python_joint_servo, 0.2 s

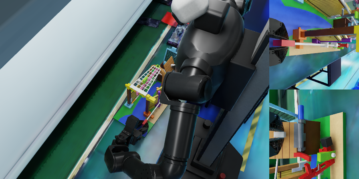R joints 7 -64 86 -137 147 19 85, 166 -190 130, 76 -9 -64, 12 99 0, 12. L joints 19 56 -25 -93 9 -26 -55, 170 160 47, -12 -85 -51, -99 13 0, 13. Camera -68 731 1265, 26 -50 -83, -89 -46 0
right.servo_j([0.114, -1.123, 1.509, -2.394, 2.557, 0.328, 1.486])
right.gripper.move(0.012)
left.servo_j([0.334, 0.983, -0.431, -1.631, 0.163, -0.457, -0.968])
left.gripper.move(0.013)

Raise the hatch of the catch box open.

right.servo_j([0.157, -1.068, 1.525, -2.275, 2.711, 0.406, 1.509])
right.gripper.move(0.000)
left.gripper.move(0.011)
